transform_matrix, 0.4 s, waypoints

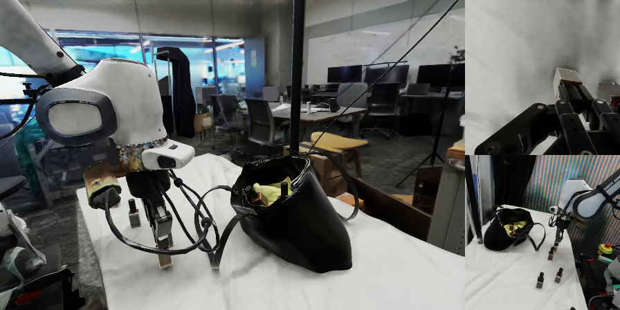R 407 -40 74, 2 -1 -100, 0 100 -1, 17. Camera 322 -469 389, 50 80 -32, 84 -55 -5
matrix: -1.000 -0.004 0.018 0.407 -0.004 1.000 -0.010 -0.040 -0.018 -0.010 -1.000 0.074; gripper: 0.017

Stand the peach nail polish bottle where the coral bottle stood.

matrix: -1.000 -0.001 0.003 0.402 -0.001 1.000 0.002 -0.041 -0.003 0.002 -1.000 0.066; gripper: 0.000
